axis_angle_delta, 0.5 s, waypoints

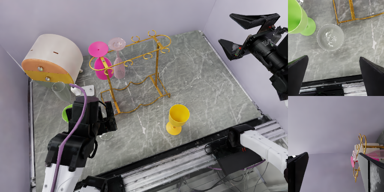R 280 -266 451, 100 8 -1, -1 1 -100, 91. L 208 227 231, 71 -11 -70, -13 -99 3, 90. Camera -85 147 833, 49 -16 -86, -32 -95 0

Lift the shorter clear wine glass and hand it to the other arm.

right position: 0.0 0.0 0.0; gripper: 9.2
left position: -0.5 0.8 -0.5; rotation: 0.74 0.58 0.33 2.8; gripper: 9.2
